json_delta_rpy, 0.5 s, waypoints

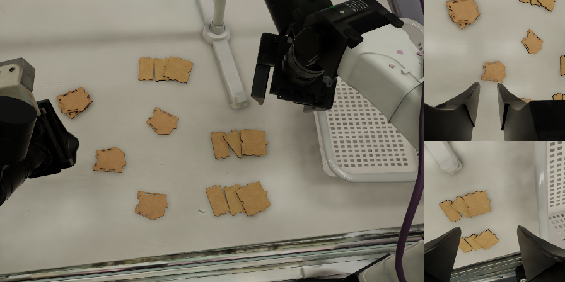R 325 -180 147, 33 -11 -94, -20 -98 5, 74. L 247 186 137, 72 -13 -68, 10 -95 29, 23. Camera 21 5 719, 37 -9 -93, -2 -100 9

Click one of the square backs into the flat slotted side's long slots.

{"right": {"position": {"x": -2.8, "y": 30.5, "z": -68.2}, "rotation": {"roll": 5.8, "pitch": 15.3, "yaw": 11.1}, "grip": 0.85}, "left": {"position": {"x": -4.5, "y": -23.6, "z": -21.4}, "rotation": {"roll": 0.1, "pitch": 1.4, "yaw": -7.3}, "grip": 0.25}}
